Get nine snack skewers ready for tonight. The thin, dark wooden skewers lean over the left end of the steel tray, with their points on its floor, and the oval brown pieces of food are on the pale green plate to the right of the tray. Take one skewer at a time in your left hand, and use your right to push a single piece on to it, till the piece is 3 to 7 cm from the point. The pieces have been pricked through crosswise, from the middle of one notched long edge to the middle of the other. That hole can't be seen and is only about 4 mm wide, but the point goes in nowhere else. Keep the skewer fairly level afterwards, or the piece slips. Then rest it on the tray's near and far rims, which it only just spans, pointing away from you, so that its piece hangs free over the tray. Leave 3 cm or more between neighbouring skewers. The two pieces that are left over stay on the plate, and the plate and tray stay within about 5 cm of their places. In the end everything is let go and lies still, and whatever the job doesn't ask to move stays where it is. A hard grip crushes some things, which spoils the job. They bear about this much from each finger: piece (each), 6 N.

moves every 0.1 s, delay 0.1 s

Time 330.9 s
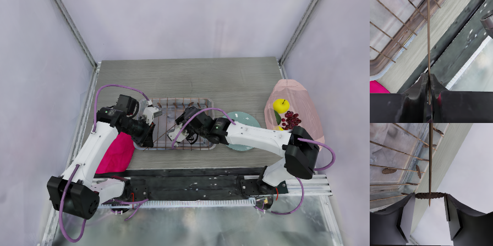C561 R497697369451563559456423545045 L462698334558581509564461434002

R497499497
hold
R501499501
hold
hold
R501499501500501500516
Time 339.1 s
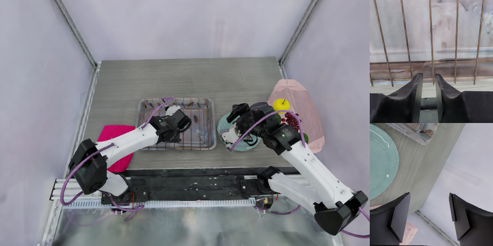C561 R546685363451563560457423546060 L482715350502587550600499496017

L538496501500496502500
L539496501500496503500
L537497500499496503500
L533497501499496503500
L522498501499497503500
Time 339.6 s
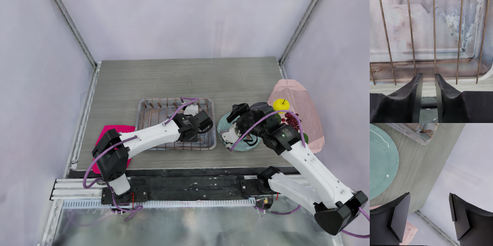C561 R546685363451563560457423546060 L501715350503587549600498497017

L514500500499497504500
L511501501500497504500
L511502502500498504500
L510503501500498504500
L507502501500499504500
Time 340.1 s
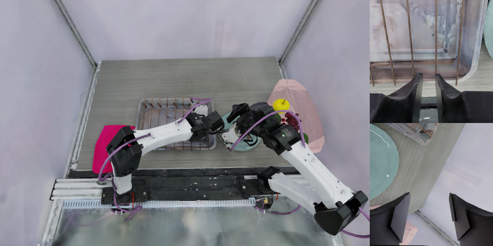C561 R546685363451563560457423546060 L510716350502587549600498499017

L502500502500499504500
L499498502500499504500
L496498502500499504500
L496498502500499504500
L495498502501499504500
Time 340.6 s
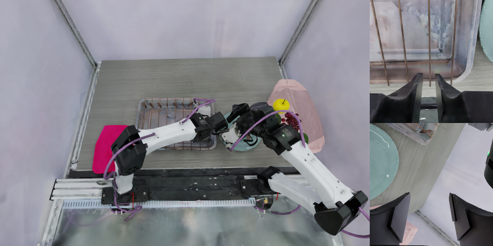C561 R546685363451563560457423546060 L512717349502588548600498499017

L495498502501499504500
L496499502501499503500
L497499501
L498500500
hold
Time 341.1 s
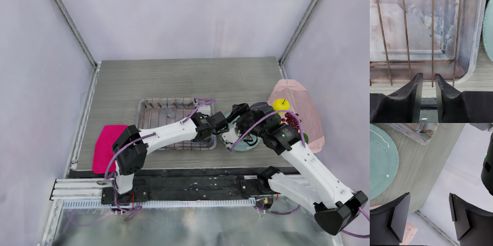C561 R546685363451563560457423546060 L511716350499587549600501500017

hold
hold
hold
R508500502
R516500504
R524501507498501501500
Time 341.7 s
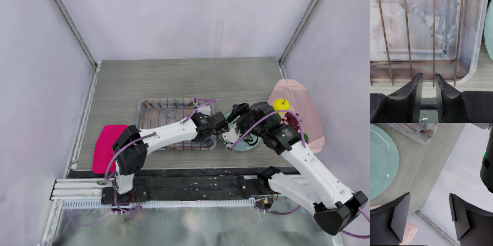C561 R548685363451563560457423547060 L511716350498587549600502500017

R526502509495500501500
R519506509488500502500
R511505508483500503500
R502504508479499504500 L502504501
R501505506477501505500 L503508501
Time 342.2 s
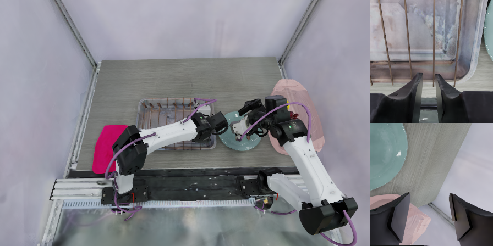C561 R559687368456569558463428559060 L511716350498587549600502500017

R504507504476503505500 L505515501
R505506502475504505500 L507522502499500499500
R505507502474504506500 L505526501
R505508501473505506500 L503529500
R505509500473506507500 L500528498
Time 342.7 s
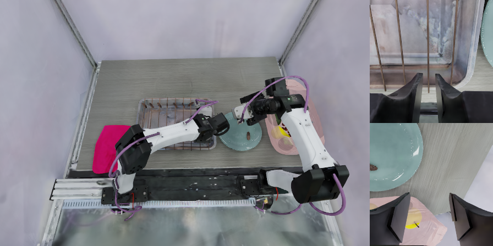C561 R563691374458582539470447579060 L513720351499587549600501500017

R505509498472507507500 L500525498
R505508498472507507500 L500518498
R504507497473507507500 L500513498
R501505493478505506500 L500509498
R499503491480504506500 L498509498
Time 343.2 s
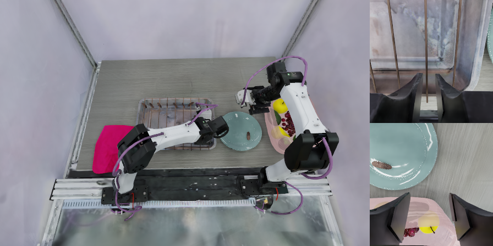C561 R568695379458589518481472594060 L513725351499587549600501500017

R498501490482504506500 L497509497
R499500493483504506500 L497509497
R499501494484504506500 L497508497
R498501493484504506500 L498505498
R498501494484504506500 L500502498
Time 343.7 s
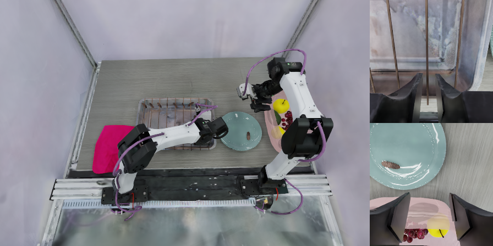C561 R571697381457590506486487598060 L513727351499587549600501500017

R497500493485503505500
R496498492488502505500
R494497490491501505500
R493495489494501504500
R493495491495501504500
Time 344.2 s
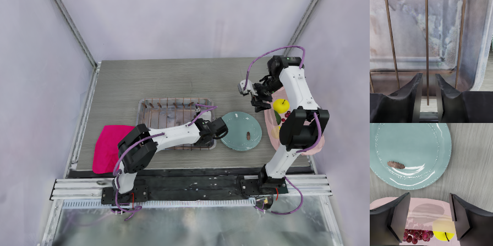C561 R572699381456590498489497599060 L513728350499587548600501500017

R493495492496501504500
R494495494496500504500
R495497496497500503500
R497499497
R499502498
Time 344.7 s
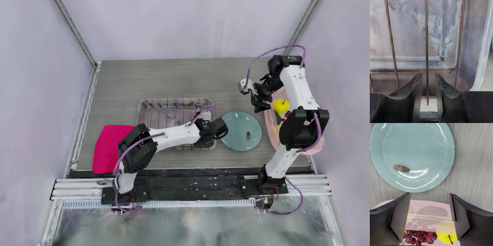C561 R570697379453588496490500600060 L513728350499588548600501500017

hold
R500502500
R501502500
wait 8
L500500501500500500482
L500500501500500500482
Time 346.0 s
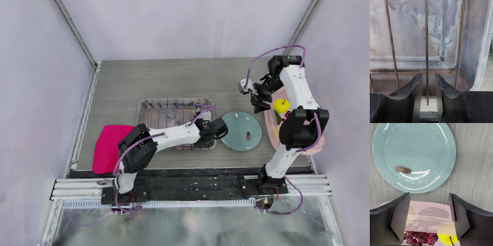C561 R570697379452588495490500600060 L513728350499588548600501500013

L500500501500500500490
L500499500
hold
hold
hold
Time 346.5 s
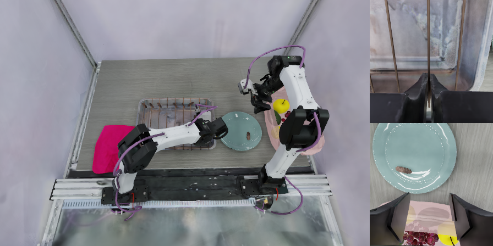C561 R570697379452588495490501600060 L513728350499588548600501500002

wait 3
L500496500
L500493500
L500485500
L501478501
R499500501 L500469501
R498501501 L498463500
R486504502 L485463498
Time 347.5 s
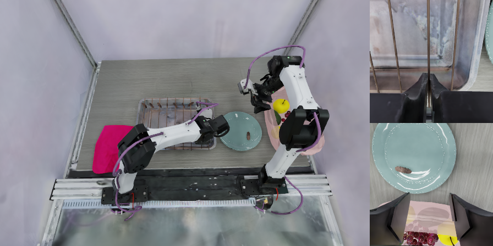C561 R570697379452588495490501600060 L514723351499588548600501500002

R473507503 L472465497
R461510505500500500494 L459472496
R452510506501500500494 L450480498
R451510508501502500495 L446490499501501502499
R464507508501503500500 L461496500
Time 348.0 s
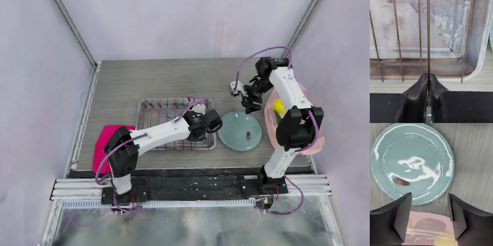C561 R559701380453588493488501599055 L504713350499588548600500501002

R464508509501504500500 L465497500
R462509509501504500500 L466496502502503499499
R456511509501503500500 L458496502
R462509507 L466493503502502498499
R462509508 L468493503502502498499
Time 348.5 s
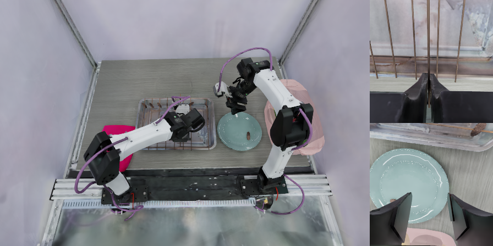C561 R545705381453588493488502599055 L488713349496588547600503502002

R462508509502503500500 L468496502502503498499
R456508510502503500500 L459499500501503499499
R461505509502502501500 L466498501502503499499
R459503512503502501500 L468496502503503499499
R458499516505503502500 L469498502502504499499
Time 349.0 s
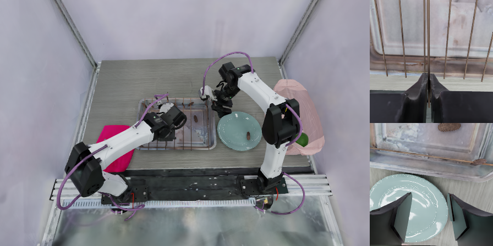C561 R531712380454588489488506599055 L474711349497588548600501503002

R451498519506503502500 L461500501501503500499
R457497515506502502500 L468500501501503499499
R457500513505502502500 L472499501502504499499
R462500514505503502500 L477500500502505499499
R462500515506503502500 L476502500501505500499
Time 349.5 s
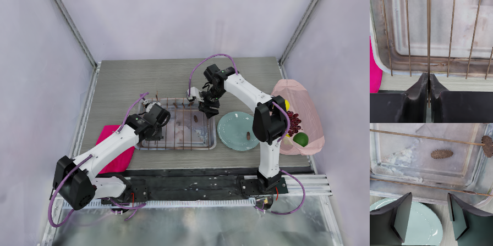C561 R518716382455589490489506599055 L461710349497587549600501504002

R468498513506502502500 L483501501501504500499
R474499511505501503500 L492501501502504500499
R480500511505501503500 L498503501501504500499
R483501512506501503500 L500503500501504499499
R483502510506501503500 L500503501502503499499
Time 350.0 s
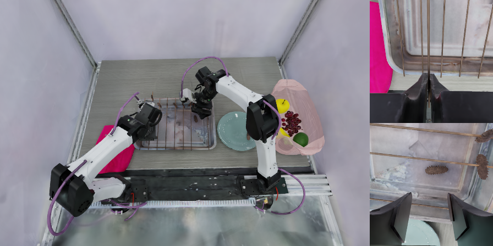C561 R511720384455589491490506599055 L456709349498587548600501502002

R484499508505501503500 L500502501
R486502505504500502500 L499502502
R489505503 L500501502
R490508502 L501500503
R491509501 L501500502
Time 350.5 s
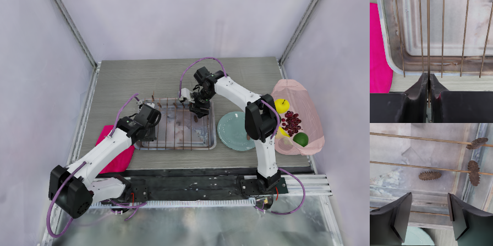C561 R509722386454588494491502600055 L455710349499587549600501500002

R491507501
R491503501
R491500502
R491498502
R492498501
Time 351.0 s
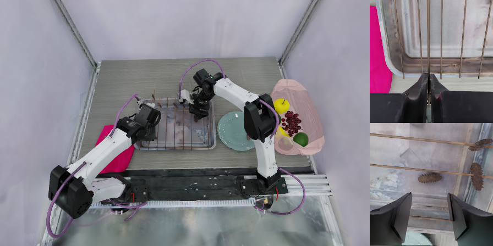C561 R509724386454588494491502600055 L456710349500586550600500500002

R492498501
R493498501
R495499501
R498499502
R500499502
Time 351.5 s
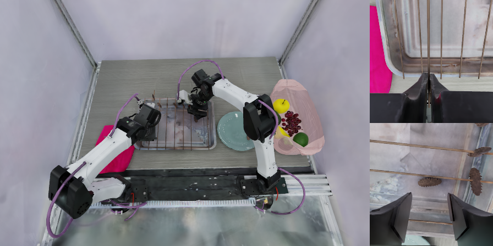C561 R507724386453588495490501600055 L456710349500586550600500500002

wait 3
R500506500500500501500
R499513499500500503500
R498519497499500503500
R498520496499500504500
R496512499500499504500
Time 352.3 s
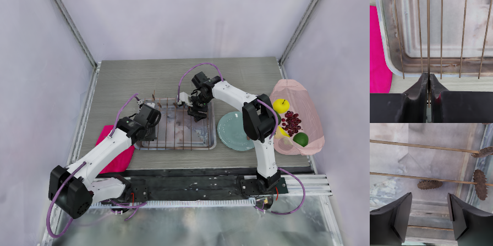C561 R507728385453588495491501600055 L456710349500586550600500500002

R495510500500499504500
R494508500500499504500
R495510498499499504500
R497509497498499503500
R497509497498499503500
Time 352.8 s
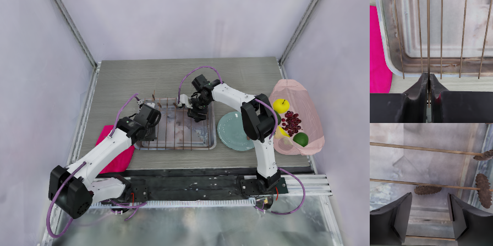C561 R506732386452588497491499600055 L456710349500586550600500500002

R497508497498499503500
R497509496498499503500
R497508496497499502500
R497506496497499502500
R498503496498499502500
